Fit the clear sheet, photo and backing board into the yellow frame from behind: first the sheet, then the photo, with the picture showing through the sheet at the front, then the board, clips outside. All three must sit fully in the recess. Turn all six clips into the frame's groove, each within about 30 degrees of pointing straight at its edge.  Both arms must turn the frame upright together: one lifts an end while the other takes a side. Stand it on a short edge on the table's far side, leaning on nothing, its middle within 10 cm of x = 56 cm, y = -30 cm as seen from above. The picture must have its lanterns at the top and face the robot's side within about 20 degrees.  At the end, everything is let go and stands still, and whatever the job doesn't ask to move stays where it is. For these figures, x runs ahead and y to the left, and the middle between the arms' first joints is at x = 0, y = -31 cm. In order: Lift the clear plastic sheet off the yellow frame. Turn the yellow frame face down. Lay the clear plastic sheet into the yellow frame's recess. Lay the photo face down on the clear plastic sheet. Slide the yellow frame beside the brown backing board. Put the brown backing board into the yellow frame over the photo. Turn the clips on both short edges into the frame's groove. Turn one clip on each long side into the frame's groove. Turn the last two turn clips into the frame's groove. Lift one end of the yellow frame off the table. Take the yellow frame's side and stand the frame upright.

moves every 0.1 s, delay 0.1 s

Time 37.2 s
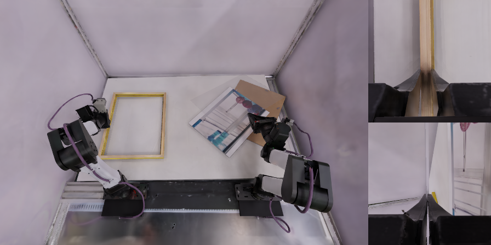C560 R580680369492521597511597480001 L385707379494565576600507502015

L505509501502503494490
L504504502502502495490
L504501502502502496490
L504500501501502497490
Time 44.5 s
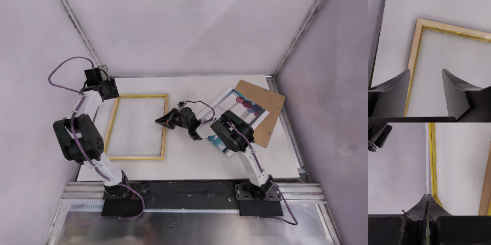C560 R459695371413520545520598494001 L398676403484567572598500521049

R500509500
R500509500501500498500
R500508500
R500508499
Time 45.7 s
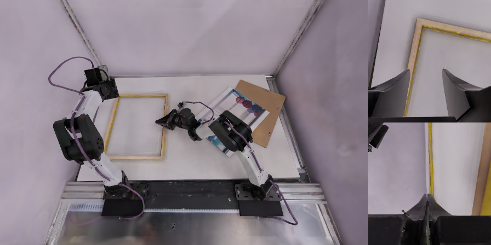C560 R459697371413520545520598496001 L398676403484567572598500521049

R501505499
R501504499
R501504499
R501504499
R501504499
R501504499
R501504499
R501504499
R501504499
R501504499
R501504499
R501504499
R501504499
R501504499
R501503499
R501503499
R501503499
R501503499
R501503499
R501502501
R500502502
R499502504
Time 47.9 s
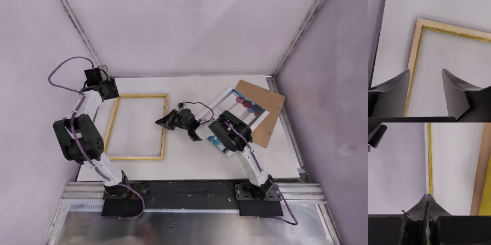C560 R459698371413521545521598496001 L398676403484567572598500521049

R499502506
R498502506
R496501506
R496500506501499500500
R497501506
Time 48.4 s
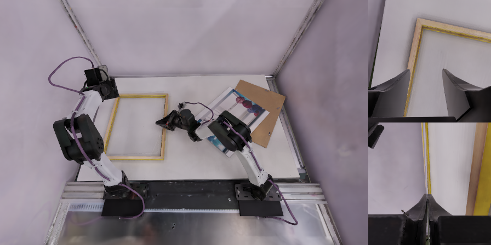C560 R459699371413521545522597495002 L398676403484567572598500521049

R497502504503499500500
R498502504504499500500
R497501503503499500500
R495500502
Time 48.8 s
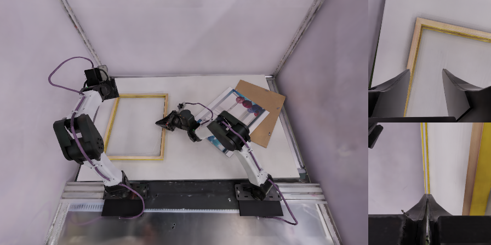C560 R459700371413521545522598497002 L398676403484567572598500521049

R494499501
R493499500502500500500
R493499500
R494498500502500501500
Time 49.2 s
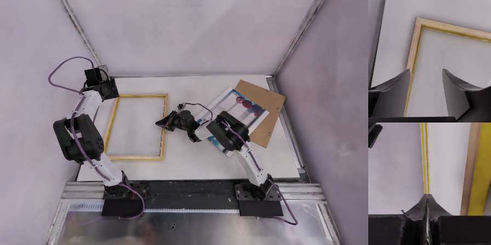C560 R458701371413520545521598497002 L398676403484567572598500521049

R495498501502500502500
R496498501502499503500
R496497501502499503500
R496496501502499502500
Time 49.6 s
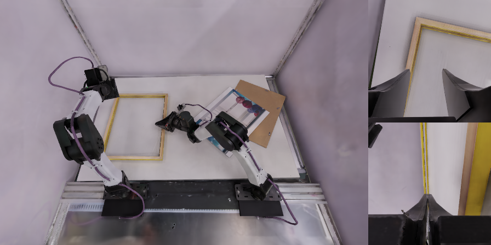C560 R458702371413519546521598498002 L398676403484567572598500521049

R496494501
R496494501
R497494501
R497494501
R497494501
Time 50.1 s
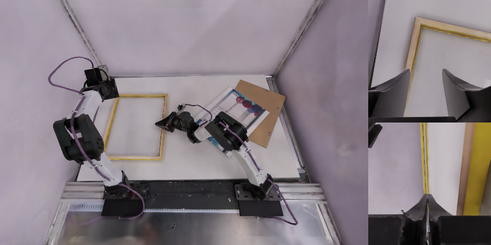C560 R458702371413519546520598498002 L398676403484567572598500521049

R497494501
R498494501
R499495501
R499495501
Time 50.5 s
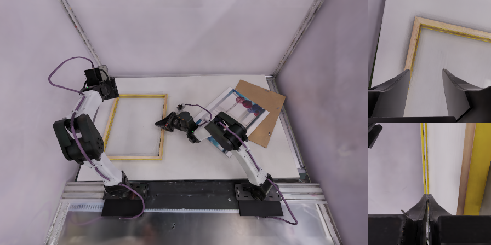C560 R457702371413519546520598498002 L398676403484567572598500521049

R499495501
R499496500
R500496500
R500497500
R500497500
R500497500
R500497500
R500497500
R500497500
R500497500
R500497500
R500497500
R500498500
R500497500
R498489500501500498540 L500500500500500500536
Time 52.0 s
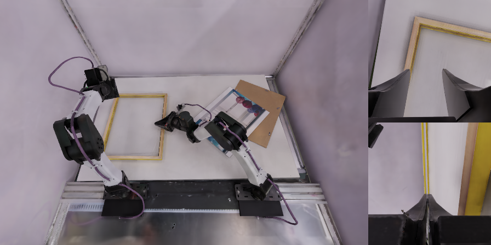C560 R457702371413518546520598498002 L398676403484567572598500521049

R496481500501500495540 L500500500500500500536
R494477500500501489540 L500500500500500500525
R492469501500501486518
R492472501501502481514
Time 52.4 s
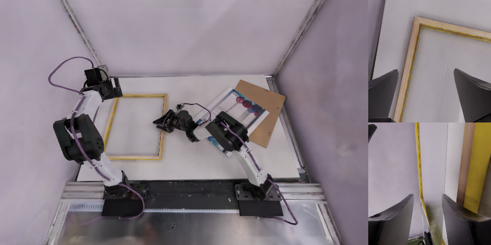C560 R456702371414525544527596499046 L398676403484567572598500521085

R494481501500502476506
R498495501499503472500
R503506501498504469500
R506510500497504468500
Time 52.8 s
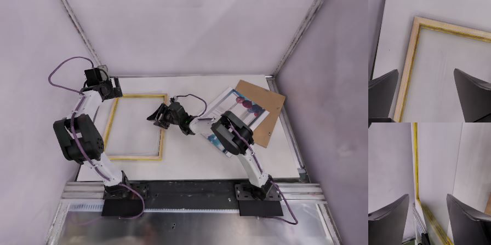C560 R452695371419539544545589502056 L398676403484567572598500521085

R508510499497504468500
R509509499498504470500
R511516499497504471500
R515527498496505471500
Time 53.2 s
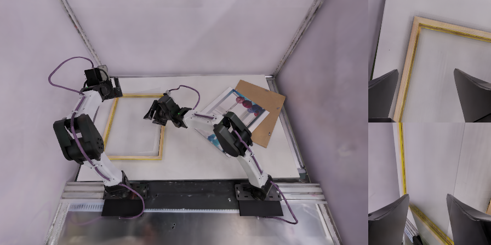C560 R449690372430556545564577504056 L398676403484567572598500521085

R517538498495506470500
R519539498494506471500
R519534497495505472500
R521526497496505476500
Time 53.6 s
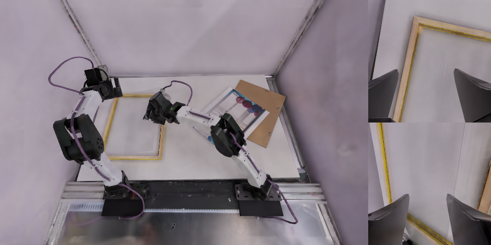C560 R450693372444569545579562503056 L398676403484567572598500521085

R524522496497504478500
R528521496497504480500
R529520498497504481500
R525508498497504487500 L515497487500505495500
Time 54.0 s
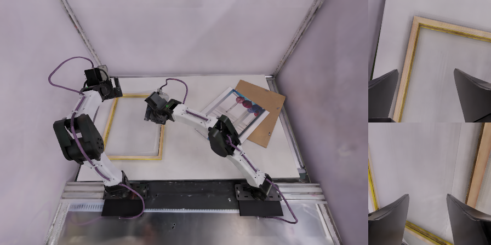C560 R453695371455577545587549503056 L398676403484567572598500521085

R520495499498505494500 L531494475500511489500
R516483500498505500500 L546490463500516484500
R513470501499505505500 L554477459501519481500
R527460498499504505500 L558470458502520479500
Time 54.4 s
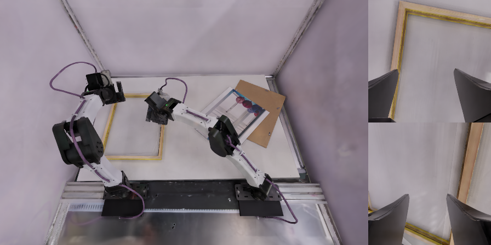C560 R455696370459580543590544503056 L405679396496570571599492513085

R540451497499504505500 L560475457501520478500
R553447501501505505500 L562484453498521477500
R559449505502505504500 L563488450496521477500
R565460507503505503500 L565487451495522476500
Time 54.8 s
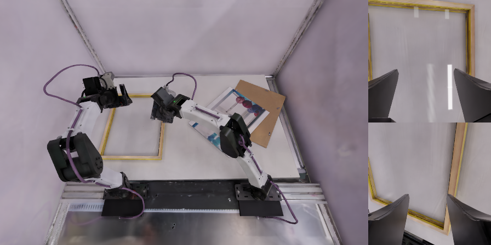C560 R465684368457579543588547502056 L419672385520566572597475495085

R568470506503504502500 L567486451495523475500
R570477505504504502500 L573489459492523474500
R570478506504504502500 L577494466488524473500
R569475507506504503500 L579502481482523474500
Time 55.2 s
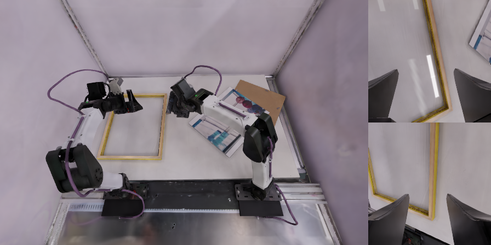C560 R485674369457577547587549501056 L437670375547562563587457477085

R568474507506503503500 L578509492478522476500
R569476505506503503500 L573513504474520478500
R569479504505502503500 L570507512476518480500
R569481503505502503500 L568502515477517480500
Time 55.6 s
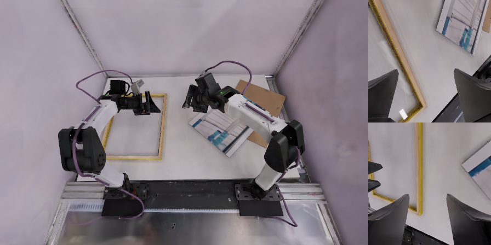C560 R506665372456572554586552501056 L461677374570561537571436471085

R568482502504501502500 L567500515476517480500
R566483500504501502500 L566501513475518480500
R565484498503500502500 L566501511474518481500
R566488495501500502500 L564502508473518481500
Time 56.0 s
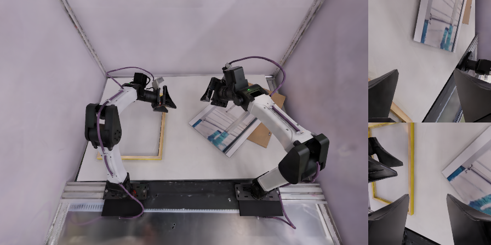C560 R527656375455565561584554503056 L481684383583554512556421475085

R566490493500500502500 L562501506472518482500
R565492491499500502500 L552506499475514484500
R563492490499499502500 L542511493478511487500
R552493489498498502500 L526513485482506491500
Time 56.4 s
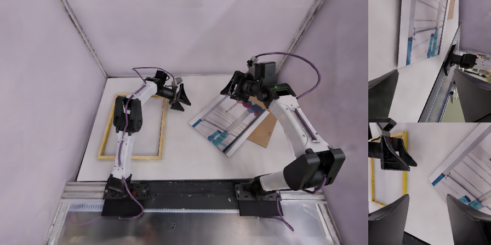C560 R549649377457560567583555504056 L501692390589544489541411482085

R542491490499497503500 L518509489488503493500
R528489490499496503500 L511502493493502494500
R520490491499497503500 L508500495496501494500
R513495492498498503500 L506498495496501494500
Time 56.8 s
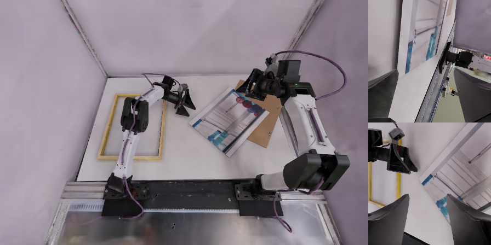C560 R563646377456558569583556506056 L507698388590540483539408489085

R509500493496498504500 L504498494495501495500
R505503493495499504500 L502495494495502495500
R503503494495500503500 L502492494495502495500
R502504496495501503500 L501492494495502496500
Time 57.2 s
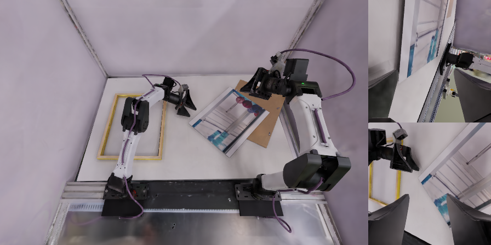C560 R566644376455556569583556509056 L508700388590539483538408489085

R501505496495501503500 L501492494495502496500
R501505496495501503500 L501493494495502497500
R502505496495501503500 L500495495496501498500
R502504497495501503500 L500495497
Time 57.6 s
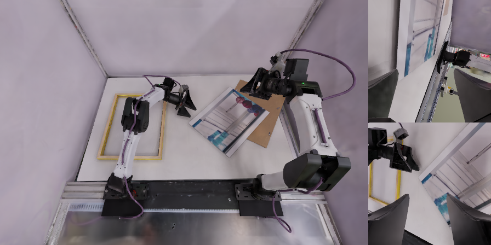C560 R566644376454557568582556509056 L508699387591536481535407491085

R502504499496501503500 L500495499
R500503499497501502500 L500496500
R499501499 L500497501
L500497502
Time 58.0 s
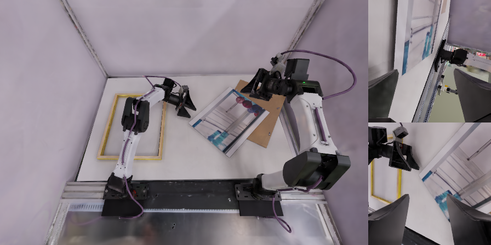C560 R567645375453558567581558507056 L508699386591535480534406493085

L500497502
L500498502
hold
hold
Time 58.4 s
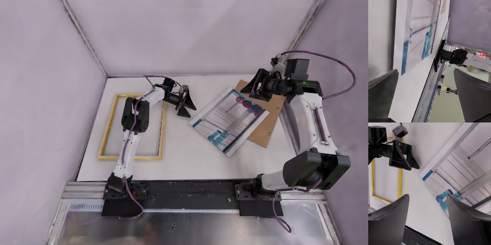C560 R567645375453558566581558506056 L508698386592535480534406493085

L500502500
L501505499
L501506498
L501509497
L501512495
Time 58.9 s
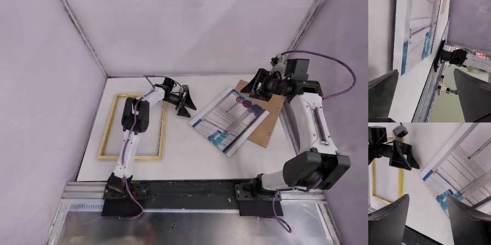C560 R567645375453558566581558506056 L508698386592535480534406493085

L501513495
L501512496
L501510497
L501510498
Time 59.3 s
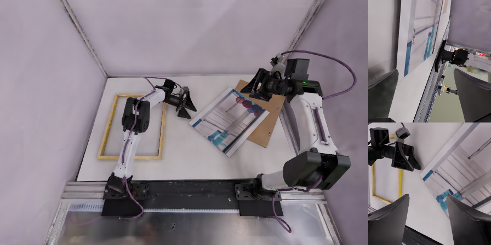C560 R567645375453558566581558506056 L508701385592535480534406493085

L500511497
L500511498
L500512498
L500513497
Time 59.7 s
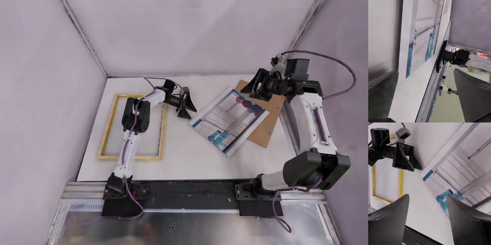C560 R567645375453558566581558506056 L509701385592534480534406492085

L500514497
L499516497
L499517497
L499518497
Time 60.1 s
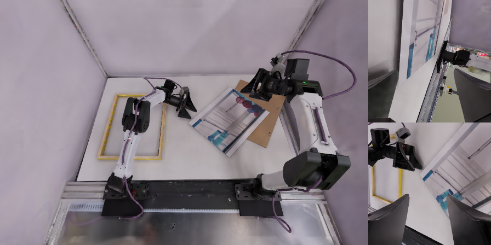C560 R567645375453558566581558506056 L509702386592534480533406492085

L499520496
L499522496
L499523496
L499524496
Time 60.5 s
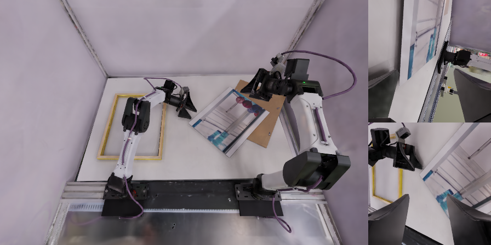C560 R567645375453558566581558506056 L509702386592534481533406491085

L499524495
L499523495
L499523495
L502521495
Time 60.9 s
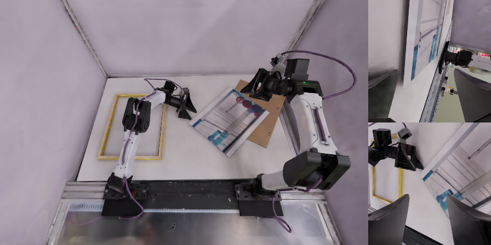C560 R567645375453558566581558506056 L509704386592534481533406491085

L505522494
L504522494
L506522493
L507522493498500502500
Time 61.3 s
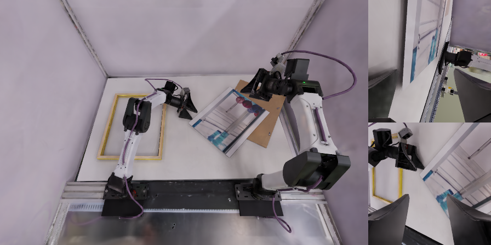C560 R567645375453558566581558506056 L510704386592533481532406491085

L507522493498500502500
L508522493498500503500
L508522493498500503500
L508522494498499503500
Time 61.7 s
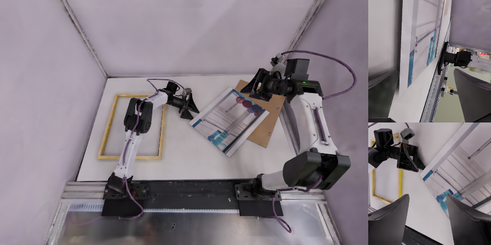C560 R567645375453558566581558506056 L513704385592533480531405491085

L507520495498499502500
L507519496
L504519496
L501516496499499500500
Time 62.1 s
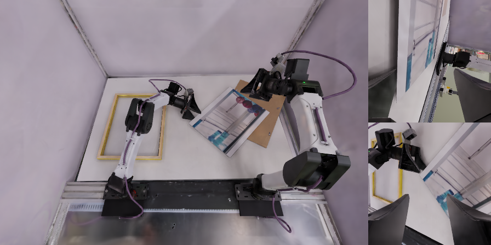C560 R567645375453558566581558506056 L515704384592532479530405492085

L498513497498499498500
L497512498498499498500
L496512499
L500500500500500500500
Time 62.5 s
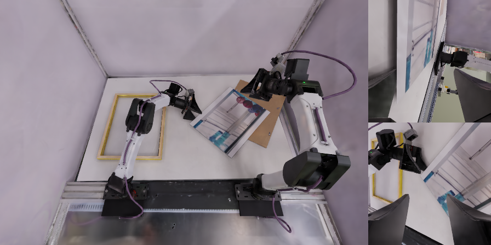C560 R567645375453558566581558506056 L516704383593529478528404493085

hold
hold
hold
hold
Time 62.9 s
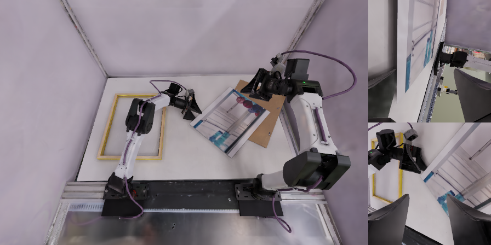C560 R567645375453558567581558506056 L516704383593529478528404493085

L499498500
L497495500
L496492500501499500500
L495490499
L495490500
L495490499
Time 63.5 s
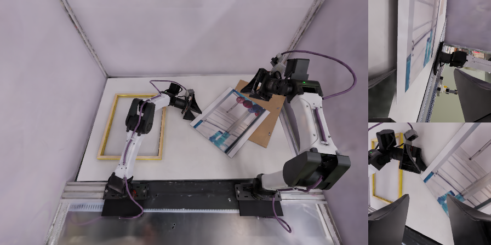C560 R567645375453558567581558506056 L516703383593529478528404494085

L496490499
L496490499
L496490499
L496490499
L497491499
L499493500
L499498501
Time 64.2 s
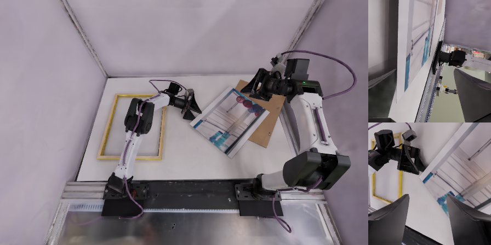C560 R567645375453558567581558506056 L516701382593529478528404493085

L499502500
L499504500
L499504501
L500502502
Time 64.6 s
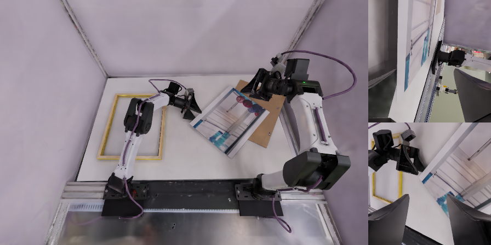C560 R567645375453558567581558506056 L516700382593529478528404493085

L500502502
L500502502
L500502502
L500502502
L500502502
L500502502
L500502501
L500502502
L500502501
hold
L500502501
hold
L501501496
L501500491
L503498481499502500500
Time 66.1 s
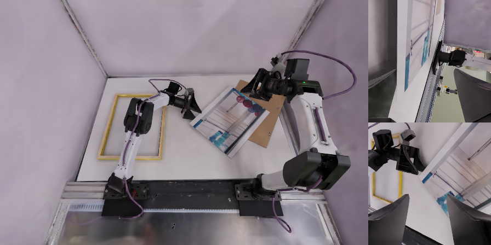C560 R567645375453558567581558506056 L516701382593529479528404492085

L504494473498503501500
L508487469500503500500
L510485465501504500500
L513487463501505500500
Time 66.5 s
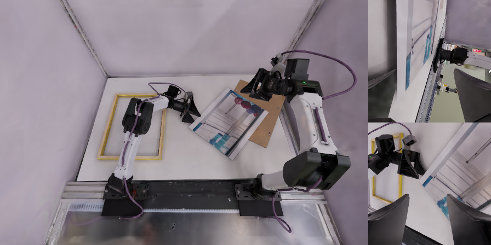C560 R567645375453558567581558506056 L515703377593529477528404494085

L515489464501505500500
L514491465501504500500
L513493465500503500500
L512492469
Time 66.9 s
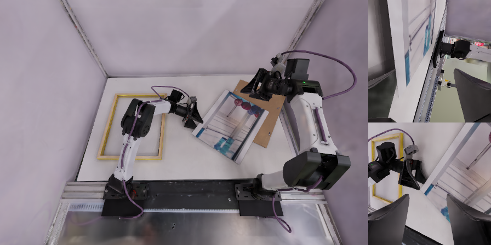C560 R567645375453558567581558506056 L518702366592529472528404492085

L512491473501502500500
L511490480
L509490485501501500500
L507491489
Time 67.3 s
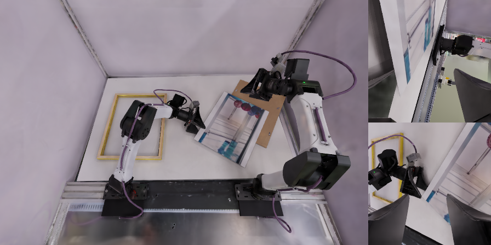C560 R567645375453558567581558506056 L520702359591529470527404491085

L505493492
L503493493
L503493493
L503494493
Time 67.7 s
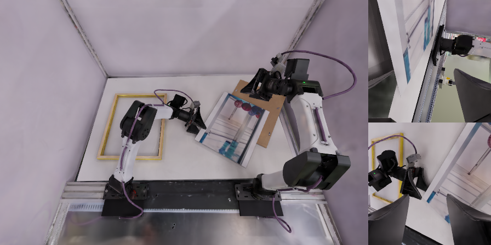C560 R567645375453558567581558506056 L521701359591528470526404490085

L503494492
L503494493
L502495496
L501498499
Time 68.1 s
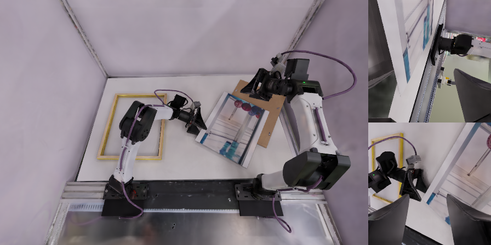C560 R567645375453558567581558506056 L522700357591529470527404490085

hold
L499502501
L499502501
L499502500
L499502500
hold
L499502501
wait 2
L500501500499501499460
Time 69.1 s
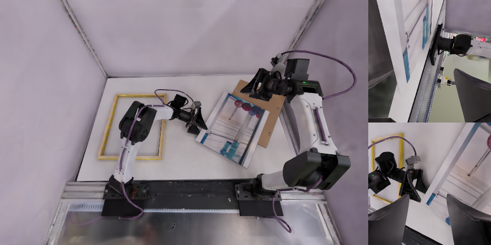C560 R567645375453558567581558506056 L522699357591529470527404490085

L500501500499501498460
L500500500498501496460
L500500499498501494460
L500500498496501493460
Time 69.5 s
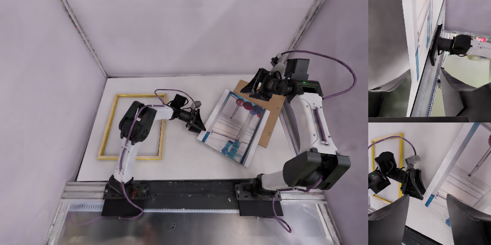C560 R567645375453558567581558506056 L522699357591528470526404489034

L500501496495502492474
L500500497495502492500
L499502498495502493500
L493492500496499494500
